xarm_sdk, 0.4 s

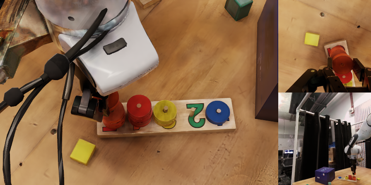R 569 -138 85, 2 1 -100, -47 88 0, 36. Camera 768 -289 581, -30 34 -89, 75 67 0
arm.set_servo_cartesian([568.7, -137.5, 84.7, -179.9, 1.0, -152.1])
arm.set_gripper_position(371)

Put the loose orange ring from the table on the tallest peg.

arm.set_servo_cartesian([573.2, -133.9, 82.1, -180.2, 0.0, -153.5])
arm.set_gripper_position(2)
